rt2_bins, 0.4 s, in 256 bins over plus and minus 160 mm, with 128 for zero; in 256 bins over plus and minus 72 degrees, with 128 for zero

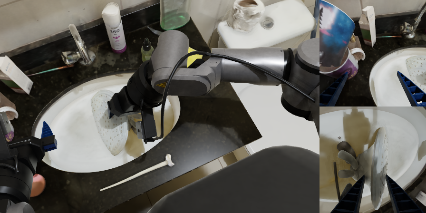R 431 9 -4, 13 46 -88, 2 89 46, 43. L 442 232 95, 81 -9 -58, -13 -99 -3, 101. Camera 136 19 739, 33 -15 -93, -41 -91 0

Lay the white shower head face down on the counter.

0 126 128 135 127 128 128 255 128 128 128 128 128 128 0
